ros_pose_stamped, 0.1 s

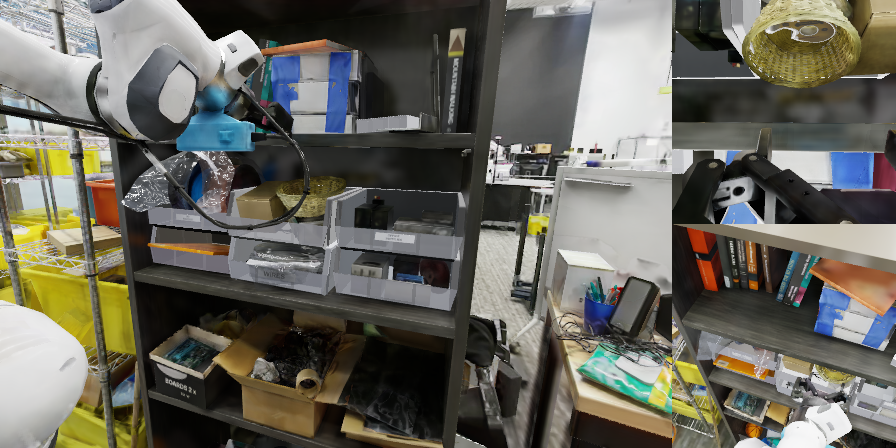R 484 86 491, 89 18 -43, -19 98 1, 83. Camera -26 -403 473, 82 53 -23, 55 -84 1
pose: {position: {x: 0.4843, y: 0.0858, z: 0.4909}, orientation: {x: -0.080, y: 0.841, z: 0.055, w: 0.533}}
gripper: {position: 0.0826}

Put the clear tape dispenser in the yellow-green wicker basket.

pose: {position: {x: 0.4852, y: 0.0863, z: 0.4843}, orientation: {x: -0.081, y: 0.846, z: 0.050, w: 0.525}}
gripper: {position: 0.0821}
